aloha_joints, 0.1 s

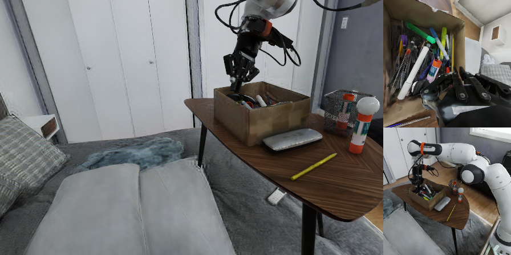R joints -2 40 4 -58 25 80 -2, 658 139 124, -34 45 -82, -1 87 49, 14. Camera 35 478 319, 87 -26 -42, -31 -95 -5
[-0.031, 0.698, 0.077, -1.012, 0.433, 1.398, -0.043, 0.15]

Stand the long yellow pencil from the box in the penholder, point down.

[-0.026, 0.720, 0.071, -0.981, 0.415, 1.395, -0.006, 0.15]
